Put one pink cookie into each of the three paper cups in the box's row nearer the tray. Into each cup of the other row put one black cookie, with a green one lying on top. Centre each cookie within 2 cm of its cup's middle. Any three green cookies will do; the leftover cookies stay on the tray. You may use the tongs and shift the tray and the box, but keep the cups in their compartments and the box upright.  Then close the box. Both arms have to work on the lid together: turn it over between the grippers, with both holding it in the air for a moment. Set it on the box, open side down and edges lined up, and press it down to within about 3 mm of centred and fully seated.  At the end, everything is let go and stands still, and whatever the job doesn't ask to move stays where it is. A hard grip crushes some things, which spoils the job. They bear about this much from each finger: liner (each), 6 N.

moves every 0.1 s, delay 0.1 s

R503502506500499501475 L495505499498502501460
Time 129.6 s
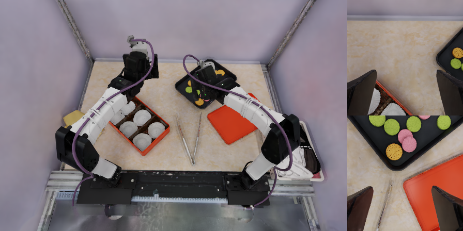C560 R540684387503572569598484512085 L468657404503536593600495498085

R507503513500499502475 L491510498495504502460
R516507531500496505481 L478524495489510505460
R524511548500495508500 L465536493483514508485
R529515565501492510500 L454549489477521511489
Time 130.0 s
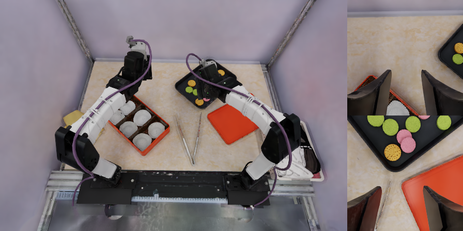C560 R546686392501574567598487513060 L463662404507543590600498494035

R527514573503489512500 L451556485473526513500
R515503566505488512500 L453563482470531513500
R504491557509488512500 L456567481468534513500
R494481541510489509500 L457562481468535512500
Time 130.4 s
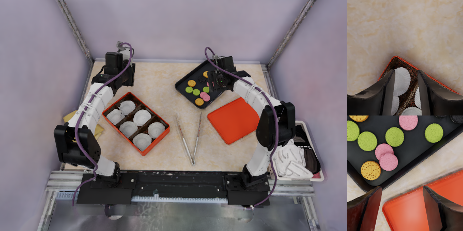C560 R559697408494578562599495515060 L443681400514569571597506476032

R489479531510490507500 L457554482470536511500
R491481523509493505500 L459546482473534510500
R494484520508495504500 L461543481475532509500
R496485517507497503500 L472531482481526506500
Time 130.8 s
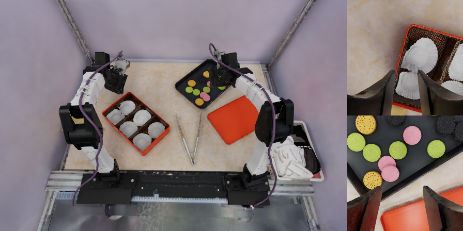C560 R557695412486576564598500522060 L428699398520589542586505449032

R497485517507498502500 L481519485486521504500
R497485516507499502500 L490506489492515501500
R497485516507499502500 L495499493495510500500
R498485514506499502500 L496497496498506499500
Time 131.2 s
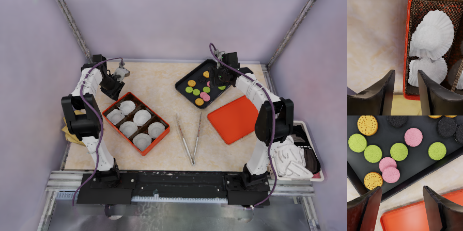C560 R556694413485575565597500523060 L423705395520594527577502436032

R499489510505499501500 L497497497498504498500
R500495505 L498497498499502498500
L499497498499502498500
R500503499 L499496499
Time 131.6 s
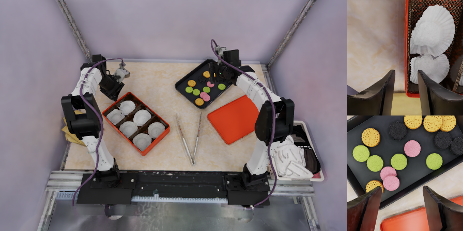C560 R556691416483571568597500524060 L423706394521594526575502434032

R500503498 L500496499
R500503498 L500497499
R500503498 L501498499
R500503498
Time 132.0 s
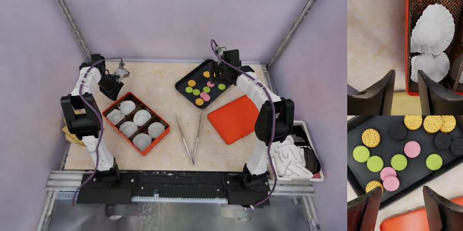C560 R556691416483571568597500524060 L422705394522594526574501433032

R500503498
R500503498
R500503498
R500503498
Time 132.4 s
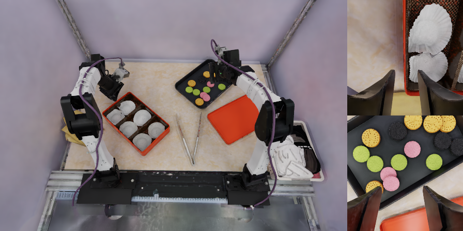C560 R556691416483571568597500524060 L423705393523594525574500433032

R500503498
R500503498
R500503498
R501503498
R501503498
R501503498
R500503498
R500502499
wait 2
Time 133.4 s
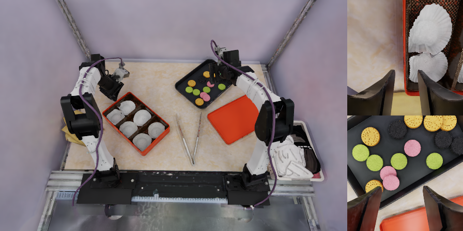C560 R556691416483572568597500524060 L423705393523594525574500433032

hold
R501506505498501500500 L499504501
R501513510496502500500 L499509501
R501524519493504499500 L499516501
R502526527493506499500 L499523501
R503524531493507500500 L499529499
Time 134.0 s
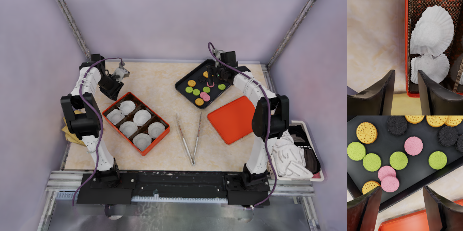C560 R555699419485576563597500523060 L423706395523594526574501433032

R506523530493508499500 L499528498
R507521528493509499500 L499523499
R507519524493508499500 L499517499
R506515519493507499500 L499514499
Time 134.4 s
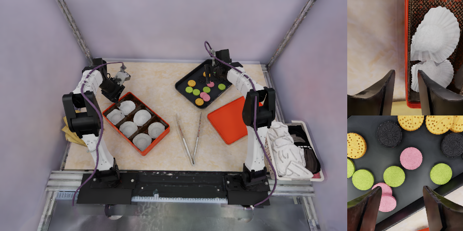C560 R556712429489581557598501518060 L423712395523594526574500433032

R506507512495506499500 L500512497
R506503509496505499500 L500512496
R506501507497505499500 L500512495
R506499510498505499500 L500512495
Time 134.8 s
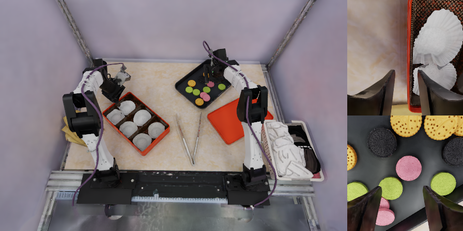C560 R556717433491584553599502515060 L423713396523594527574501433032

R506501509498505499500 L500512494
R506501507497504499500 L500511494
R506498504498504499500 L500510494
R506497504498504499500 L500511494
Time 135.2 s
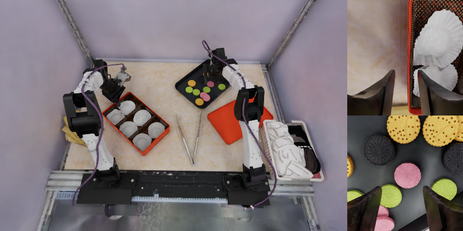C560 R556720435492585551599501513060 L423714396523594527574501433032

R506497504498504499500 L500512494
R505495506499503499500 L500512494
R505496504499503499500 L500510494
R506496501499503499500 L500509494
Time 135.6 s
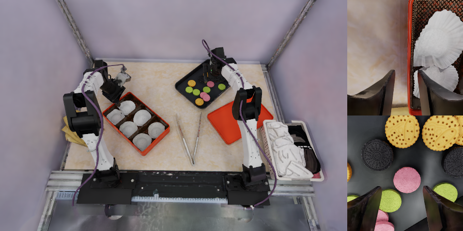C560 R556721436493586550599501512060 L423715396523594527574501433032

R505493501500503499500 L500508494
R505491502 L500508494
R505491503 L500507494
R505491503 L500504497
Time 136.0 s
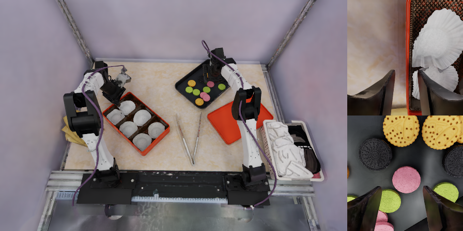C560 R557722436494587549599501511060 L423716394523594525574500433032

R504491503 L499502499
R504494501
R502498500
hold
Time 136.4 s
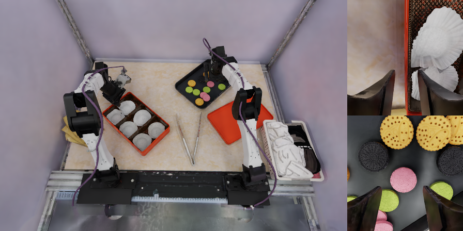C560 R558720437495586550600500509060 L422717394523594525574500433032

hold
hold
hold
hold
L501500500499500500467
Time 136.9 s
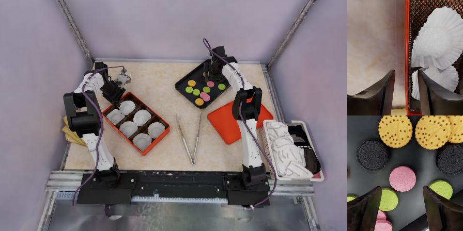C560 R558720437495587550600500509060 L422717394523594525574500433032

L501500500499500500467
L500500500499500500479
hold
hold
